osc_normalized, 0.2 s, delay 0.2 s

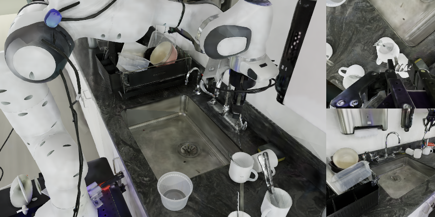R 533 -104 308, 8 5 -100, 69 72 10, 23. Camera 34 -601 809, 36 72 -59, 90 -44 1

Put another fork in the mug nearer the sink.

[0.007, 0.001, -0.002, -0.003, -0.005, -0.003, 0.99]
